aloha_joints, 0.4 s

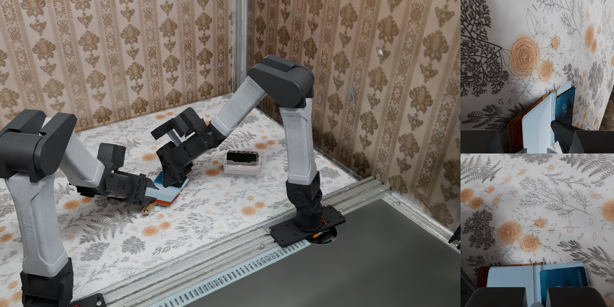R joints 34 100 46 12 -11 3, 315 -49 15, 49 56 -67, 64 -75 -17, 0. L joints -39 99 38 19 6 -84, 278 0 28, 51 -56 -66, 44 -49 75, 23. Camera -630 252 762, 74 -39 -55, -47 -88 0
[-0.683, 1.733, 0.670, 0.339, 0.111, -1.469, 0.31, 0.600, 1.751, 0.799, 0.210, -0.187, 0.054, 0.00]

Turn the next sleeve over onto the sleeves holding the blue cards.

[-0.682, 1.759, 0.716, 0.322, 0.115, -1.469, 0.32, 0.605, 1.753, 0.806, 0.192, -0.191, 0.054, 0.00]
